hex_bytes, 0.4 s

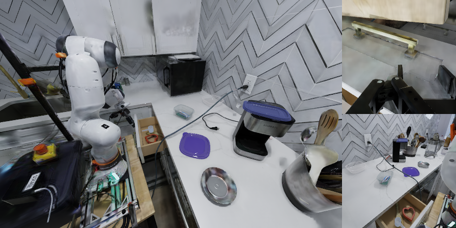R -330 620 712, 49 80 -35, -26 52 82, 54. Camera 515, -1 57 82, 100 2 0

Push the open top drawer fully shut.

6878028917A471781A62A
